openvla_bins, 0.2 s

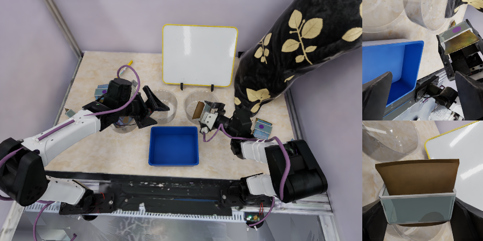R 89 -40 859, -79 -45 42, 37 -89 -27, 74. L -84 -23 802, 66 -9 75, 59 -55 -59, 87. Camera 864, 0 -49 -87

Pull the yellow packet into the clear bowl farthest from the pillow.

127 128 127 141 131 119 99 146 128 123 114 135 104 254
